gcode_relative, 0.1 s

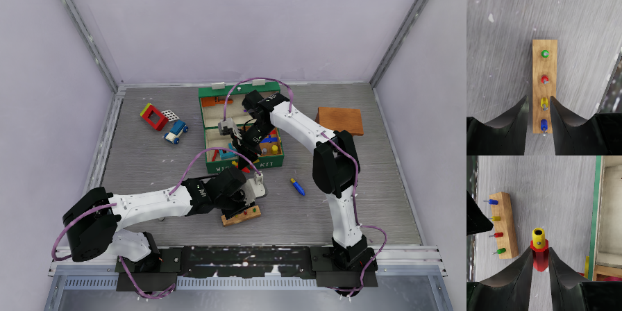R 283 12 130, -38 65 -66, 91 12 -40, 16. L 150 15 82, 20 -58 -79, -95 -31 -2, 22. Camera -159 17 955, 50 2 -87, 0 -100 -2

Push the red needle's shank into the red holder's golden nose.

T1 G91 G1 X0.0 Y0.0 Z0.0 A0.0 B0.0 C0.0 S0.0
T2 G91 G1 X0.6 Y-0.2 Z0.1 A0.0 B0.2 C0.1 S20.8
